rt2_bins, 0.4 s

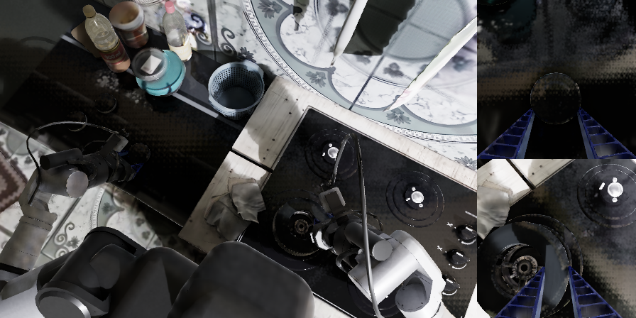R 333 -113 85, 31 40 -86, 79 -61 0, 34. L 251 455 -84, 63 -12 -77, -18 -98 0, 60. Camera 115 3 959, 27 15 -95, 50 -87 0

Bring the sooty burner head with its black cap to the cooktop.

0 125 127 118 128 128 128 205 136 115 157 128 127 119 138
